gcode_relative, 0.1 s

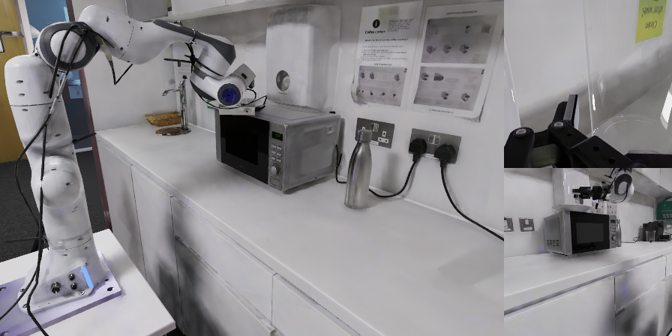R 685 133 363, 64 77 2, -77 64 -1, 88. Camera -81 -937 483, 58 74 -35, 78 -62 0

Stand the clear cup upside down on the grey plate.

G91 G1 X-7.3 Y-9.0 Z2.3
